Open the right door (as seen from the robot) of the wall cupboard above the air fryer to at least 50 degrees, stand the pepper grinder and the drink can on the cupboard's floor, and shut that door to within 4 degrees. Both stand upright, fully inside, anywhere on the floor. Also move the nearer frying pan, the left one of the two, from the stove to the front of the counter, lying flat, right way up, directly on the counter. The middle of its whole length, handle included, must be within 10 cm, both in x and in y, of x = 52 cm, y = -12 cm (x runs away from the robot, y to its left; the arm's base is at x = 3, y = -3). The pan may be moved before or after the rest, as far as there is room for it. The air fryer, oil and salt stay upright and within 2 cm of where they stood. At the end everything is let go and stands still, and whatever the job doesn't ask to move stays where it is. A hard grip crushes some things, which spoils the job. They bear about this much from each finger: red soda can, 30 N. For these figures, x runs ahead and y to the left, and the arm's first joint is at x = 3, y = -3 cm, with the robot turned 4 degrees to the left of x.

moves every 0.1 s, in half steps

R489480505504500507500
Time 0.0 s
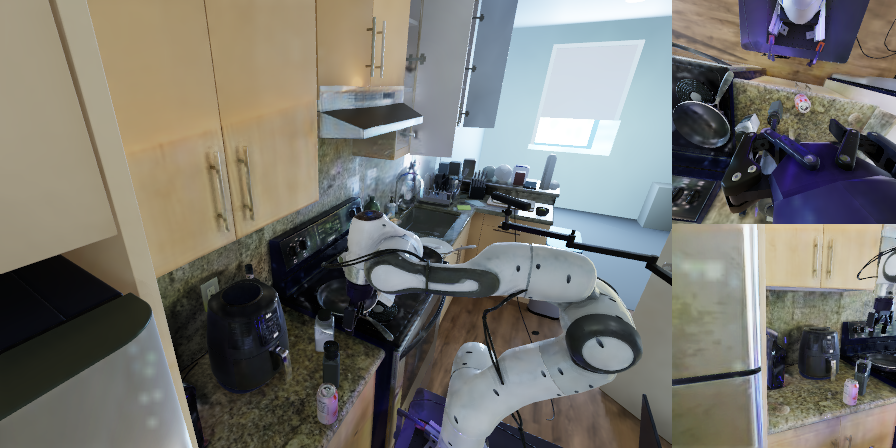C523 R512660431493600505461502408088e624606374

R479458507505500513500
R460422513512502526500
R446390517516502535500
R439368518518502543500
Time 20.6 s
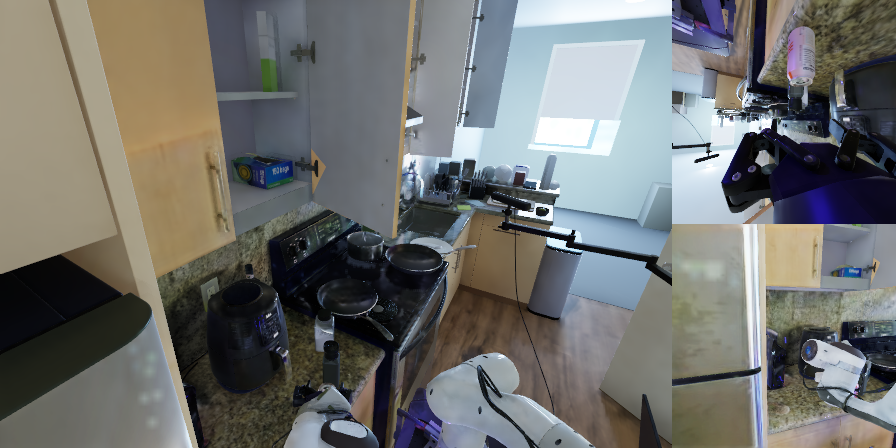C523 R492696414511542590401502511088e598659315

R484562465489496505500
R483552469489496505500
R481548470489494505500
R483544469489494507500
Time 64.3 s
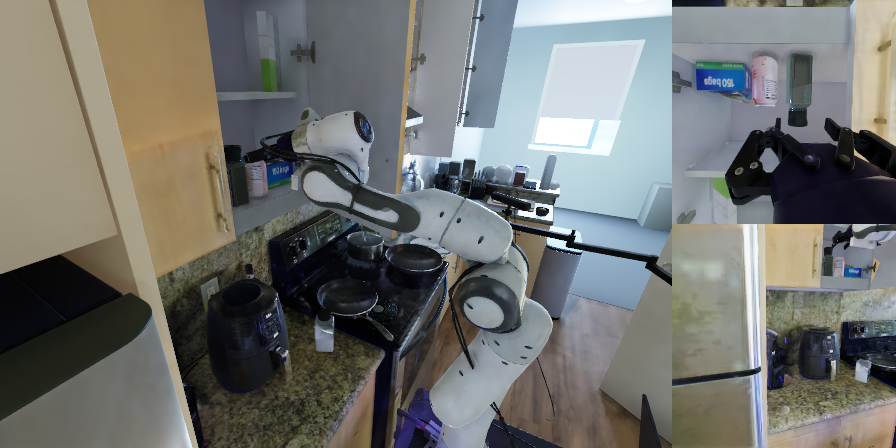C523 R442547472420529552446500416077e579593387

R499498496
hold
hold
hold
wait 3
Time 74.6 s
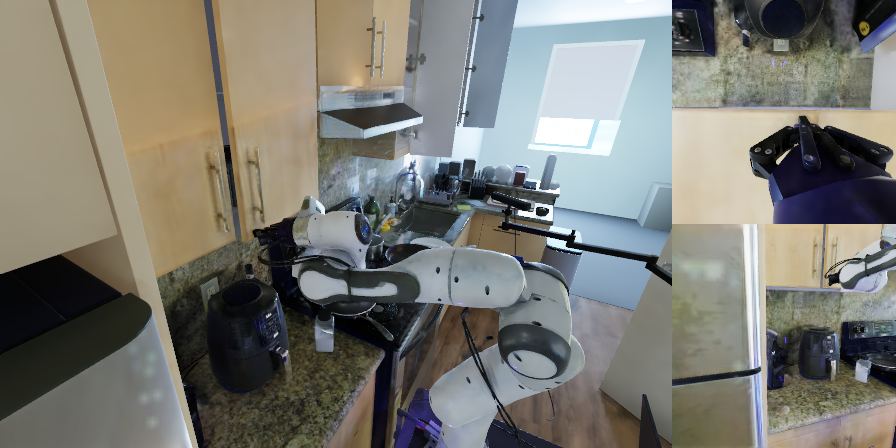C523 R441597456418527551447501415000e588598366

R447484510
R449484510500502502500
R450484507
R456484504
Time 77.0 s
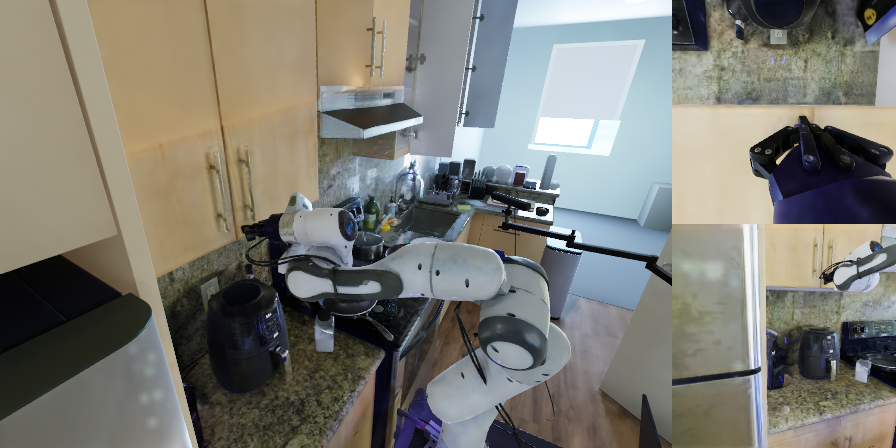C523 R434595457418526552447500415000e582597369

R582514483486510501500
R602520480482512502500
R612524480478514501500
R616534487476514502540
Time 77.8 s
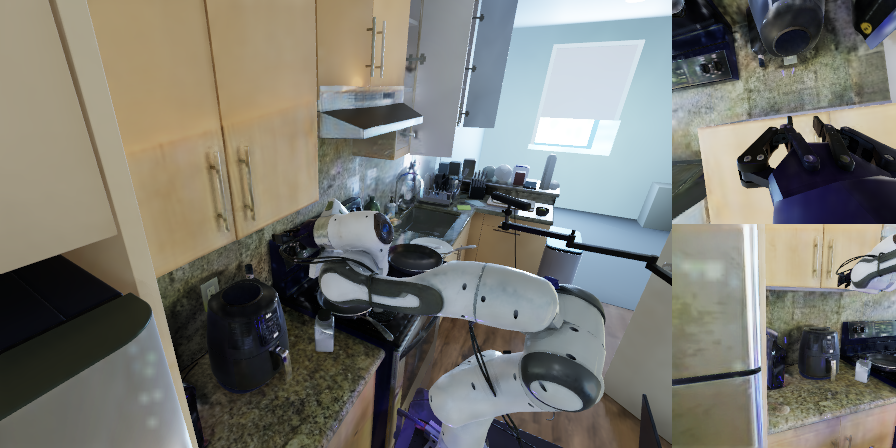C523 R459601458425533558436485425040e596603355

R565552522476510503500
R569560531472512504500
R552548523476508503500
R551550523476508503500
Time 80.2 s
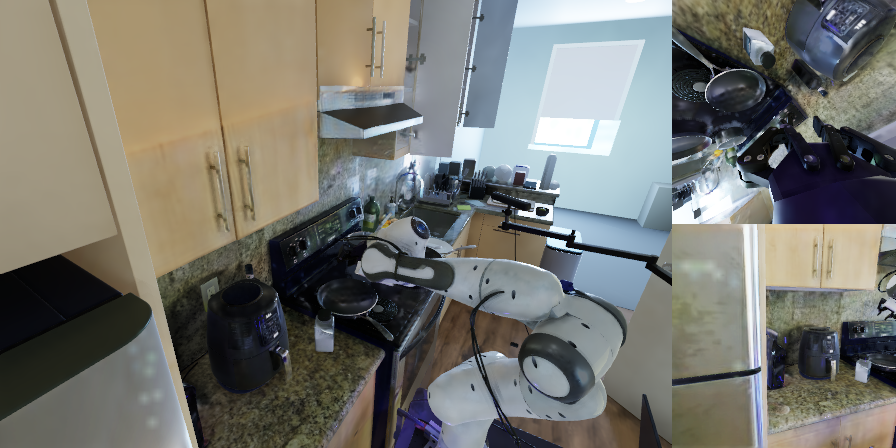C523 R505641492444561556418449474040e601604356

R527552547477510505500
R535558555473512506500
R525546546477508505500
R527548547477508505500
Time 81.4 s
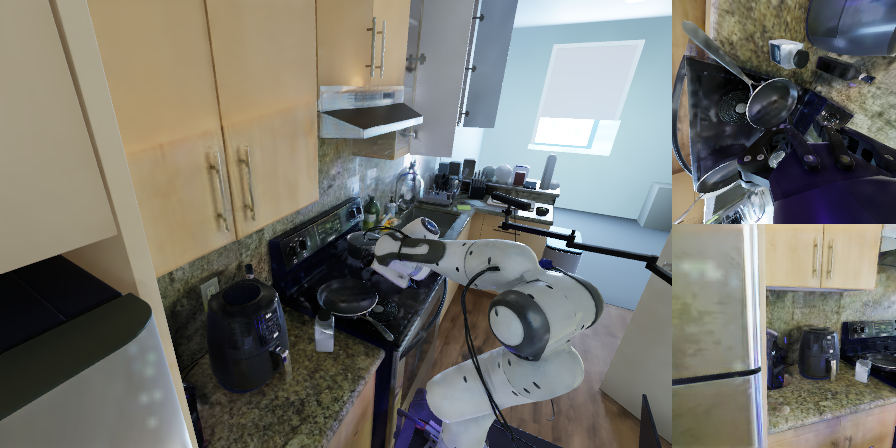C523 R527664510452575546418443507040e594597370

R524544558477508507500
R531550563473510508500
R523538554479508507500
R524542558479508507500
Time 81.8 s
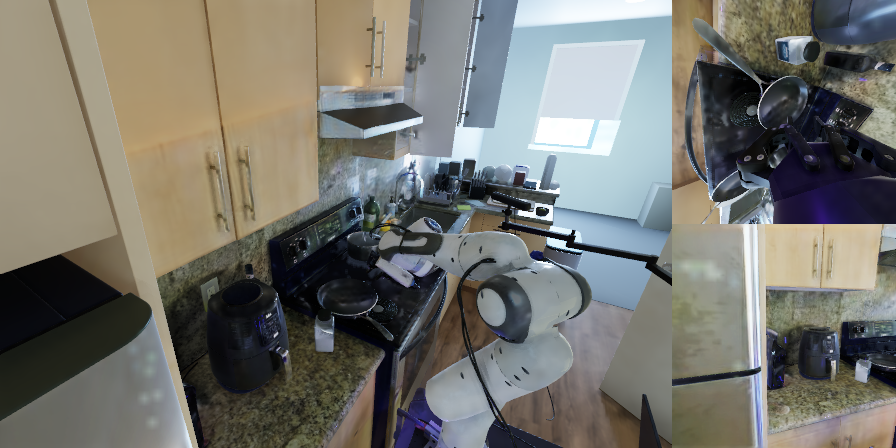C523 R534669515454578542420443517040e592595376

R524546560477508507500
R531552563473510508500
R521542555479508507500
R521550557481508506500
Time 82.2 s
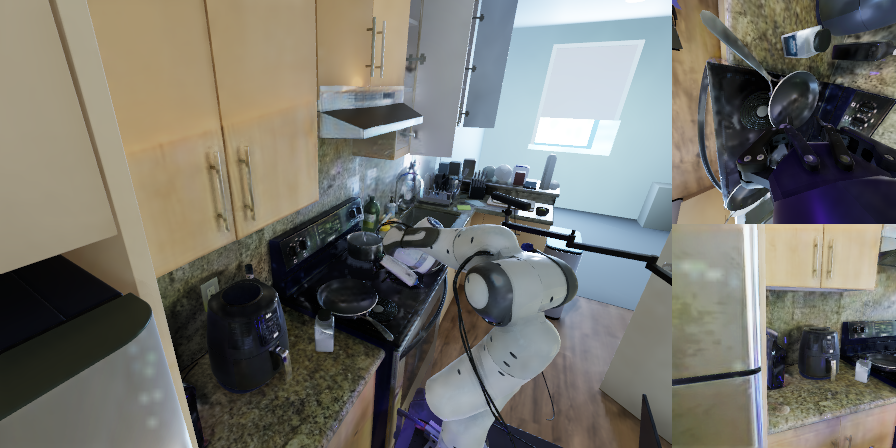C523 R541677522455581537422444528040e590593386

R517558556481508506500
R521568557477508507500
R515554548481506508500
R511562547485504508500
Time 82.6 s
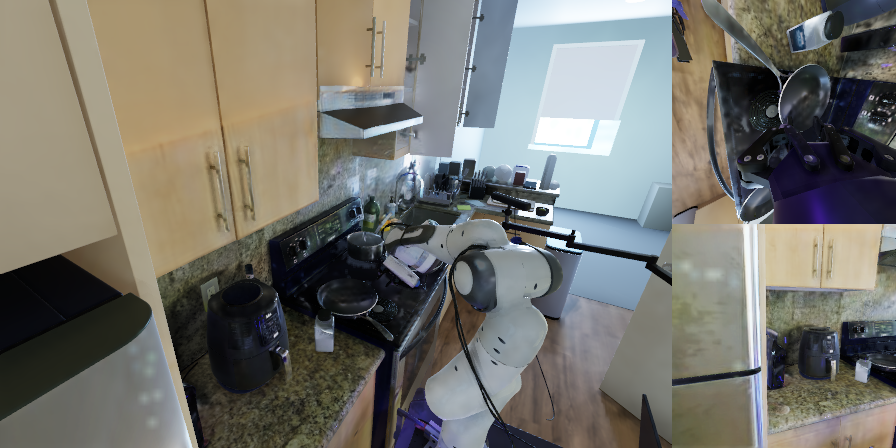C523 R546685526456584533424446536040e588593393

R506572544487504507500
R503580538489502507500
R500568535493498506500
R497564533
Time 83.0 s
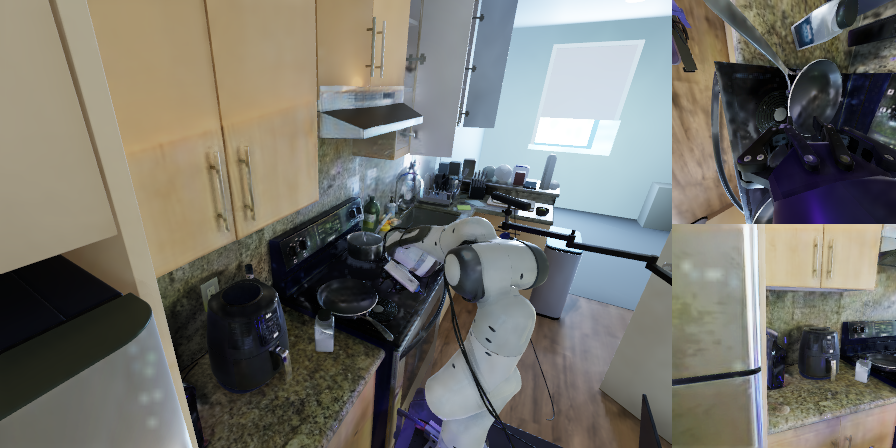C523 R549696529456585528427448544040e585593402

R493556530
R490550527
R487546525
R487540524
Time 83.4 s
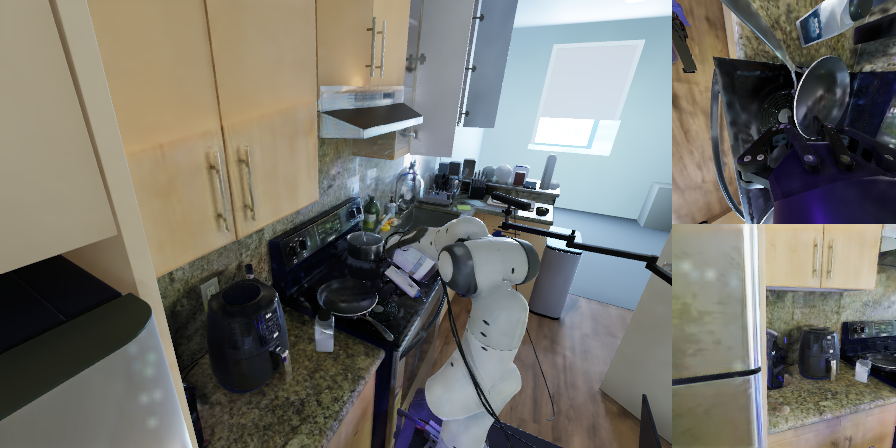C523 R550702530456585528427448544040e584594407

R487534522502496501500
R486532520
R486528520
R486528520503496503500
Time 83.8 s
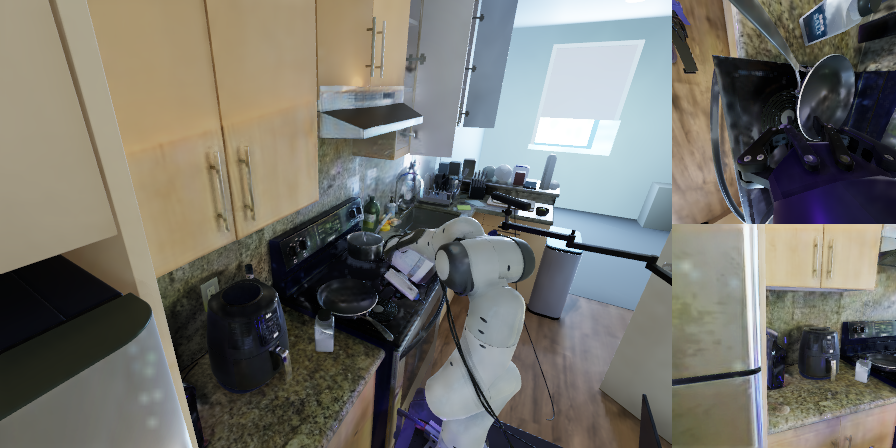C523 R550706530456586527427448545040e583594409

R488530519503496503500
R488524519505496503500
R488520519505496503500
R486514520505496503500
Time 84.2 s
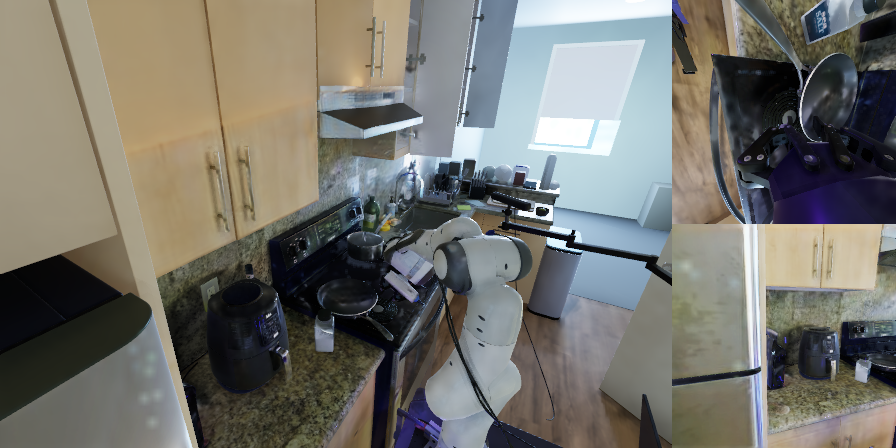C523 R550708530456585527427448545040e582594411

R486510518505496503500
R488510517504496501500
R488510517504496501500
R490510517
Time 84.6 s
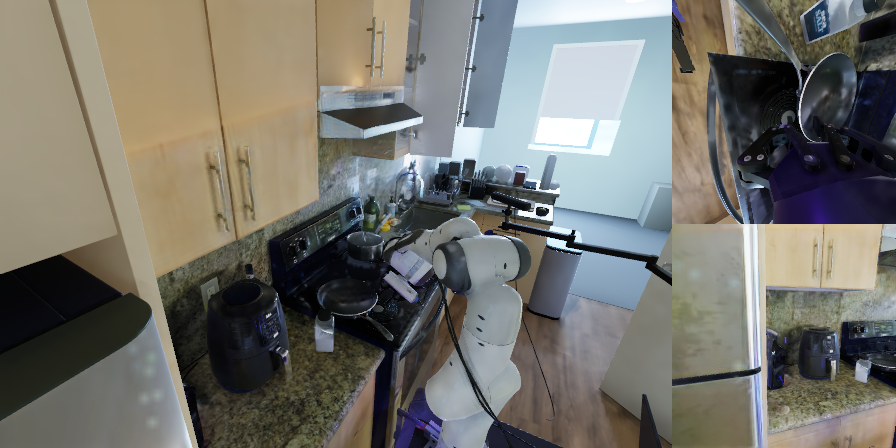C523 R549708531455585528427447544040e582595411

R491508514
R496504511
R499500506
hold
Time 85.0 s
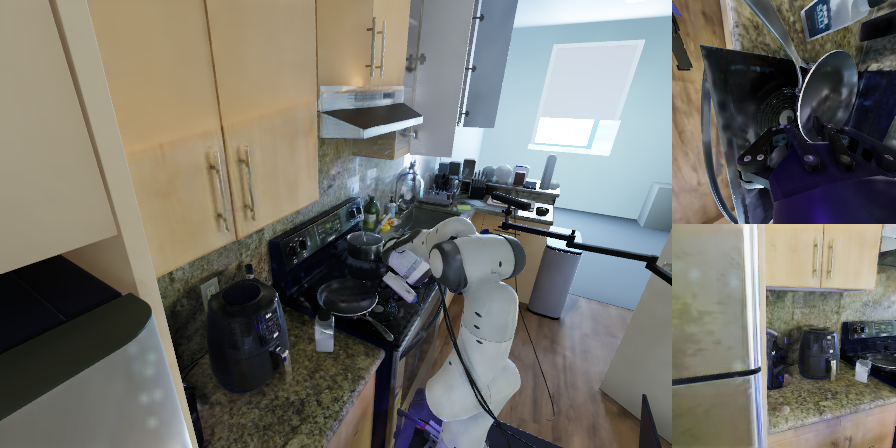C523 R548709533455585528427447543040e581595414

R501496498
R501496494
R499496494
R499496494
R499496494
R499496494
R499496494
R499496494
R493508497
R488518501500498502500
R482530504
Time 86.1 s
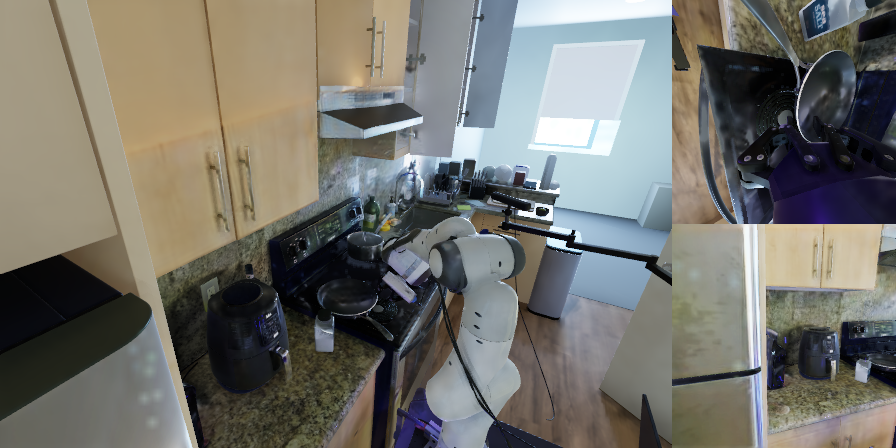C523 R547709533454584529427446543040e581595414

R479544509
R481554515
R480562521500500498500
R479562525
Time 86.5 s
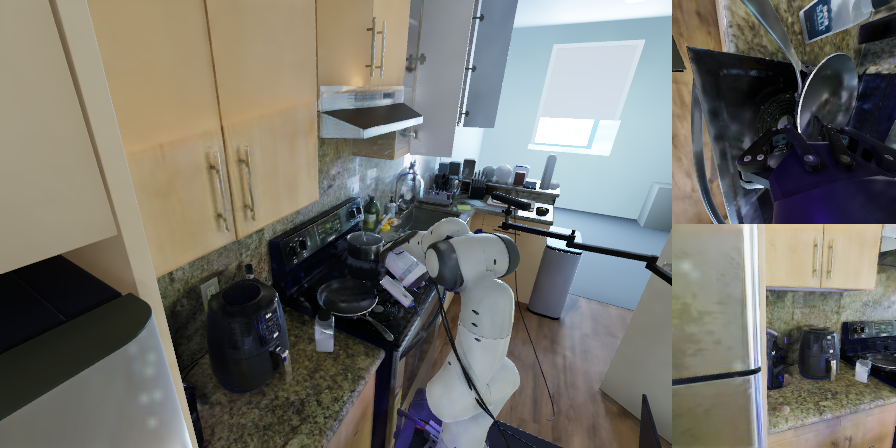C523 R544714533453583528428445542040e579596417

R478558530
R477554532
R477550532
R482540529
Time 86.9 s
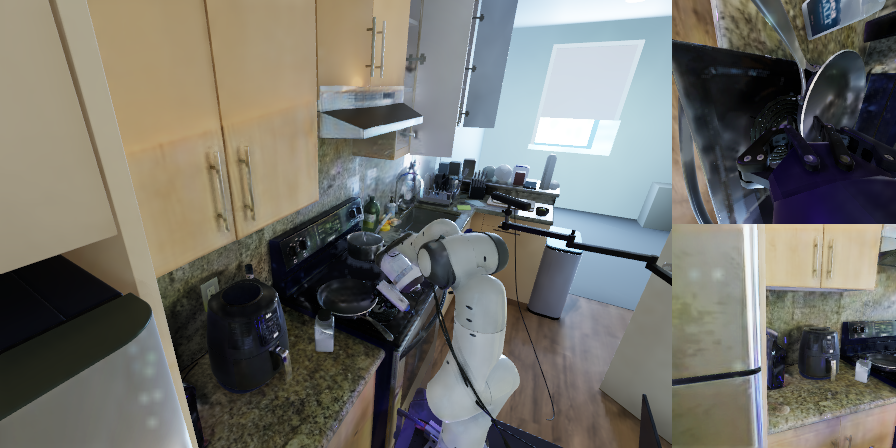C523 R541720535453583528428445542040e576598422

R485538526
R487534524
R488532521
R490530521
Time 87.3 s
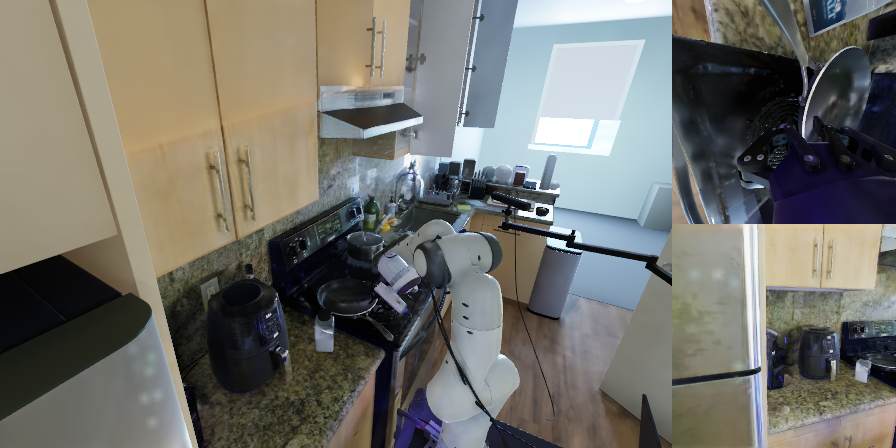C523 R540723536453583528428445542040e574600425

R488530521501500498487
R488530521500500498487
R488532519500500498488
R490528519
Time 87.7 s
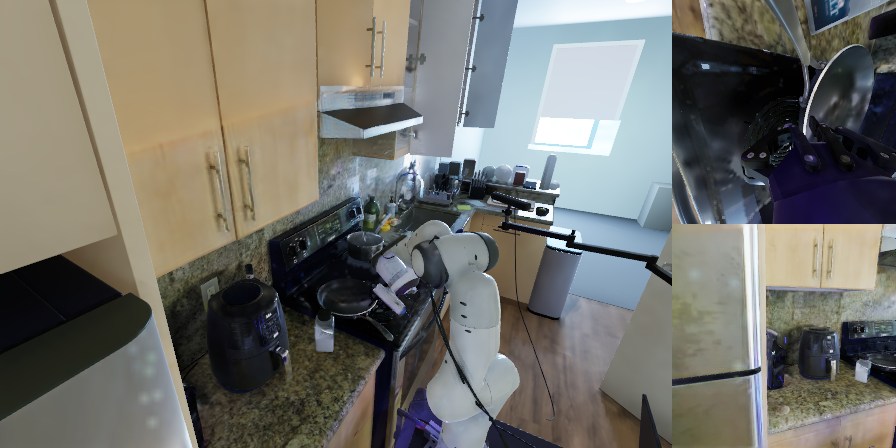C523 R538725537452583528428445542028e573601427

R493522516
R495518515
R497516515
R497514513
R497516513
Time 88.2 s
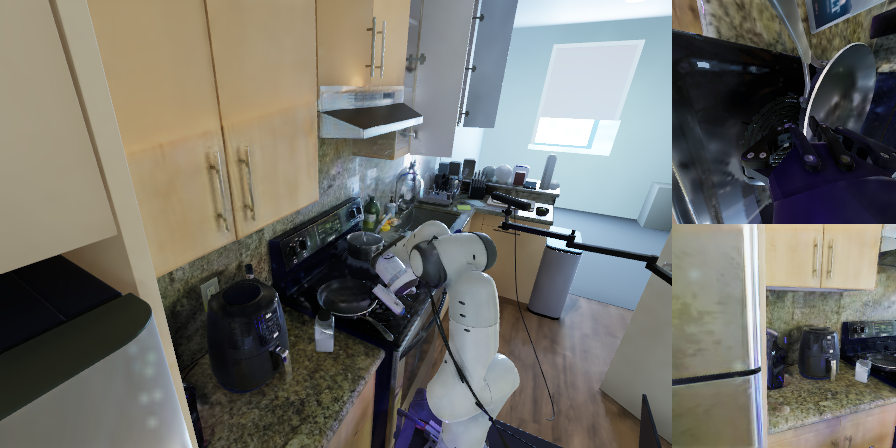C523 R538726537453584528428445542028e572601428

R496514511
R498512509
R499508506
R503502503
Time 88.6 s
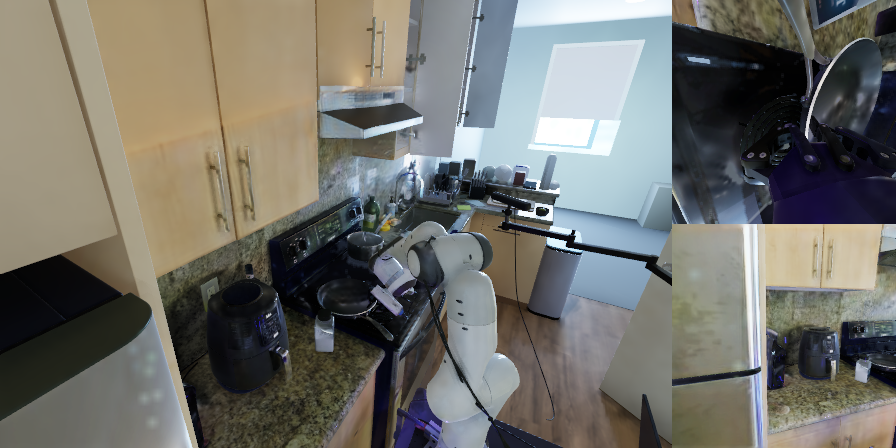C523 R537728539454584528427446542028e571602430

R502496501
R504494499
R501494498
R501496496
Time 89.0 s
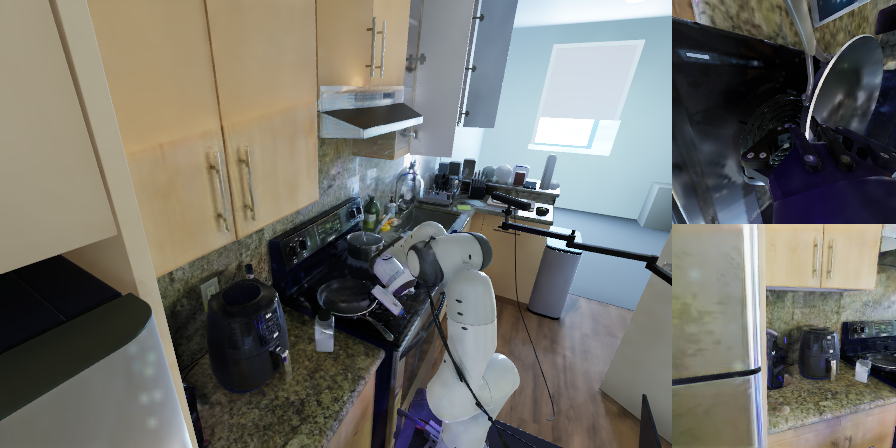C523 R538728540454584528427446542028e571603431

R499496494
R499496494
R499496494
R501496494
R501496496
R501496496500500500473
R501496496500500500473
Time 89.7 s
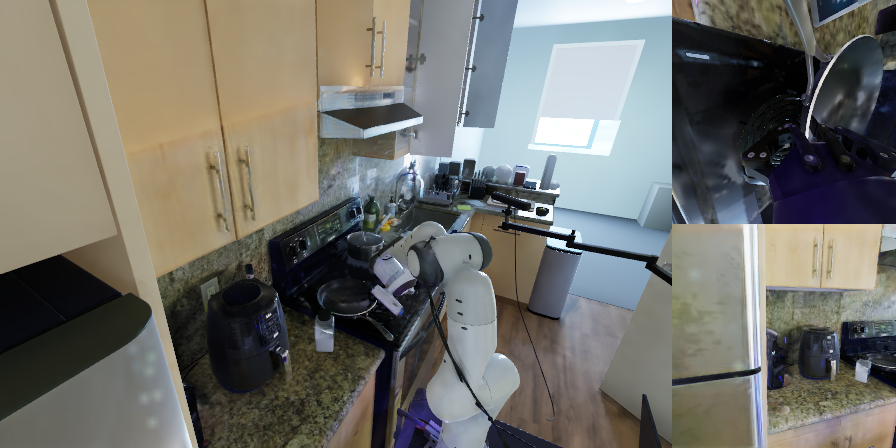C523 R538728540454584528427446542018e571602431

R501496494500500500474
R501496494500500500491
R503500493500500500495
R503500493500500500495
R503500493500500500495
R503500493
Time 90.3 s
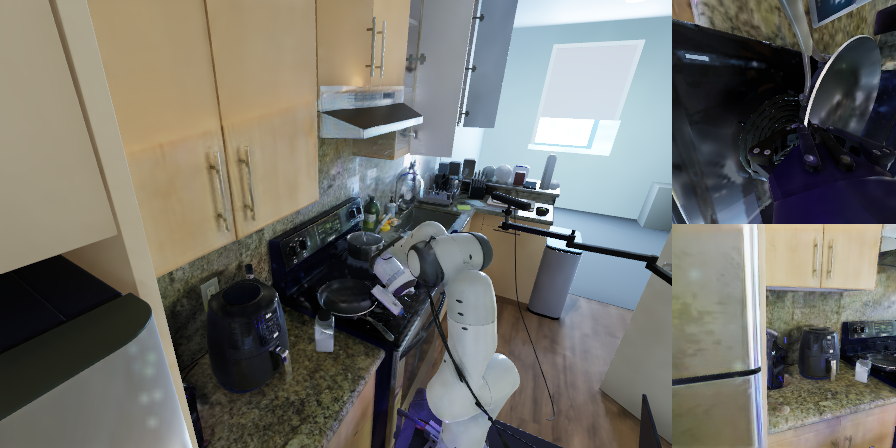C523 R537728539453584528427445542005e571602430

R503500495
hold
hold
R500480502
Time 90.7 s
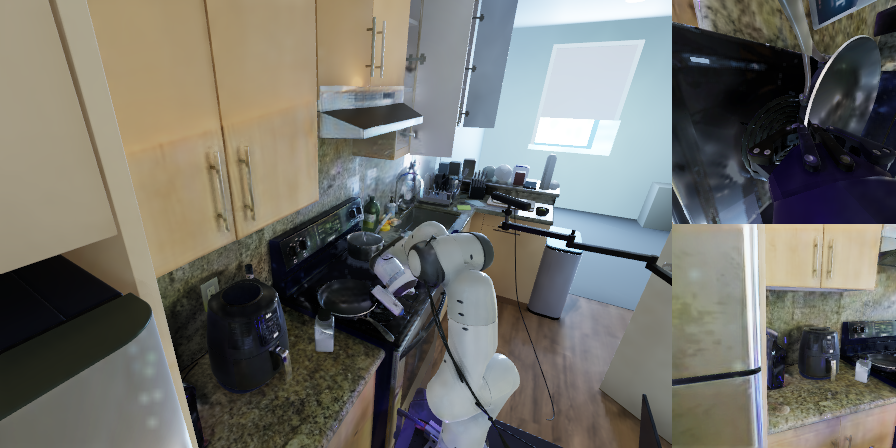C523 R538728539453584528427445542005e572602430

R500460502
R499430504
R499402504498500500495
R497394505
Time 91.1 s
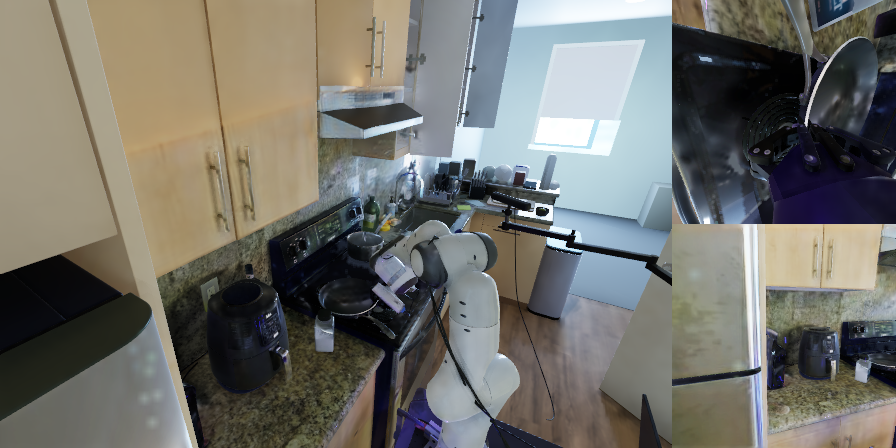C523 R539724538455585527426447541005e573601427

R491392506497502505495
R487410507499502506495
R487432507499504506495
R488450509
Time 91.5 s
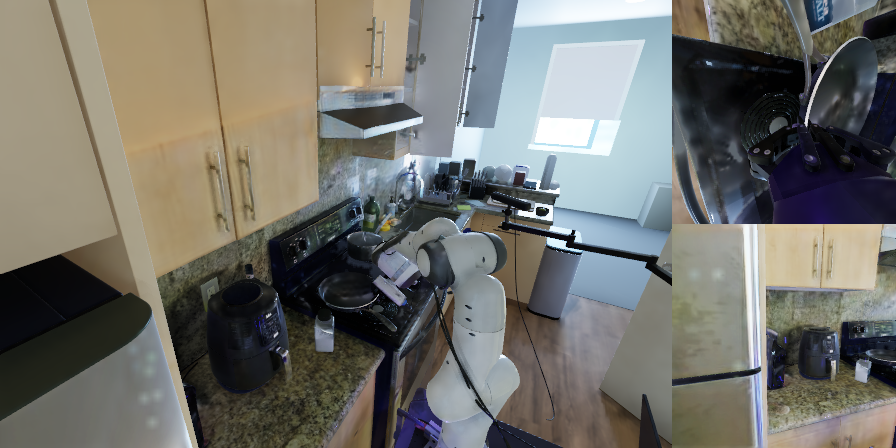C523 R539716538454584527426446541005e575598423

R488462509
R489462513
R487460515
R488460517
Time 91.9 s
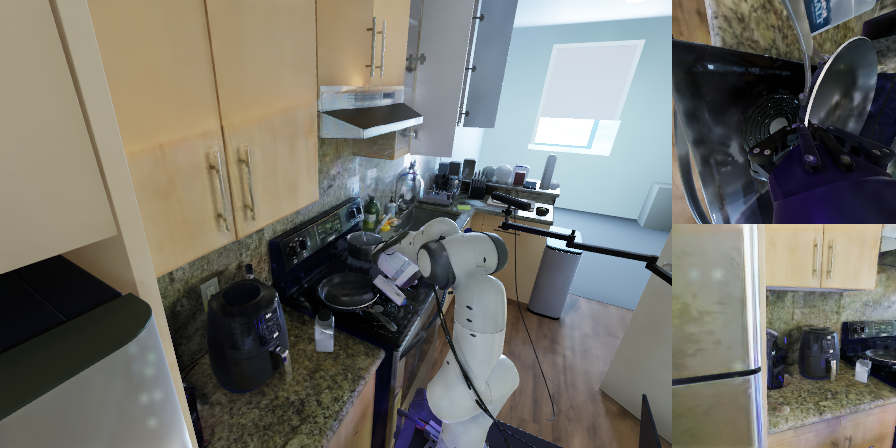C523 R539715537454585527427447542005e576598422

R489466515
R494478512
R499494506
R502506501
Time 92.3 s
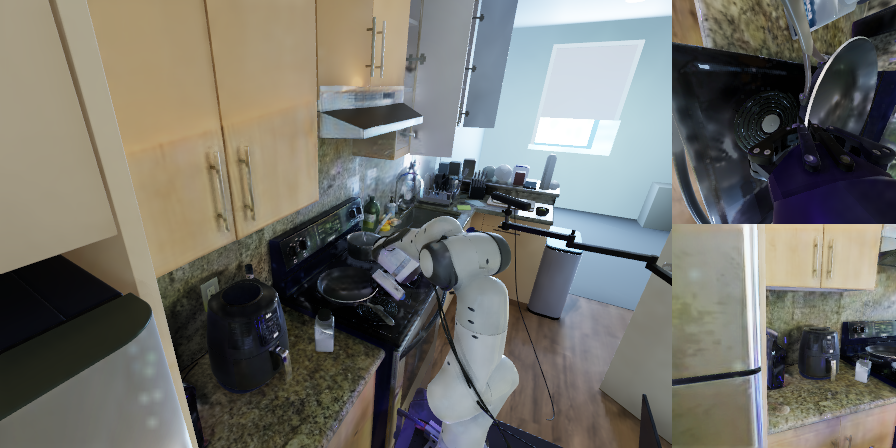C523 R537710539453583528428445542005e576597420

R502510500
R500510500
R500510500
R500510500
R500510502
R500508502
R500508502
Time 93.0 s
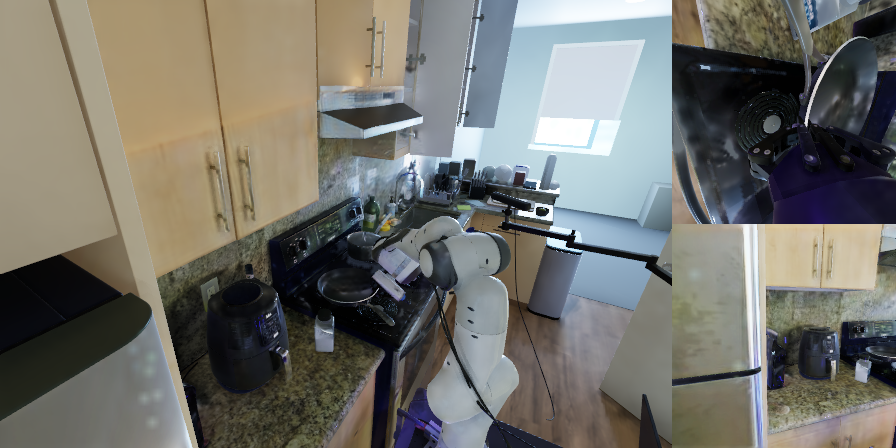C523 R538711539453584527428445543005e576597420

R501504504
R499502504
R499498504
R499498504
R499496504
R499496504
R499496504
